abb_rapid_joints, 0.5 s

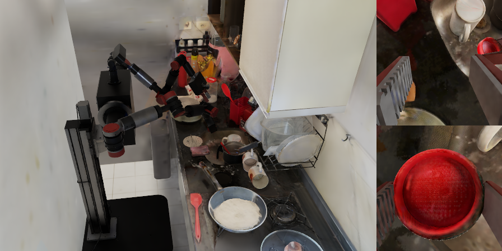R joints 3 117 -52 -31 148 35 30, 536 88 63, 30 46 -83, 26 -88 -39, 53. L joints -136 -100 120 -110 -11 120 -16, 529 207 204, 51 -22 -83, -42 -91 -1, 40. Camera 154 -1553 1226, 12 82 -56, 99 -14 0
T_ROB_R: MoveAbsJ [2.6,117.3,-51.5,-31.5,148.4,34.9,29.7], vmax, fine, tool0;
T_ROB_R: g_MoveTo 53.2;
T_ROB_L: MoveAbsJ [-136.0,-100.0,119.6,-110.2,-11.1,120.5,-16.1], vmax, fine, tool0;
T_ROB_L: g_MoveTo 39.6;

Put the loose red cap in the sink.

T_ROB_R: MoveAbsJ [-10.0,119.7,-54.9,-23.4,145.7,31.4,27.5], vmax, fine, tool0;
T_ROB_R: g_MoveTo 40.3;
T_ROB_L: g_MoveTo 39.3;
